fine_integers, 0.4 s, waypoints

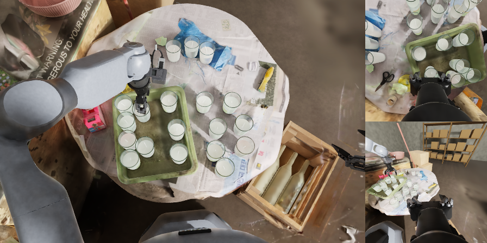R 306 -459 321, 77 28 -58, 37 -93 4, 90. L 563 118 108, -1 1 -100, -98 21 1, 79. Camera 130 19 1038, 35 -3 -94, -10 -100 0
30566,-45920,32100,-26260,-5291,-13673,8980,56306,11841,10798,19802,-24388,-167,7897

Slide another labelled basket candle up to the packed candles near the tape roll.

30566,-45920,32100,-26260,-5291,-13673,8980,58806,2910,11068,18533,-25374,-48,8308
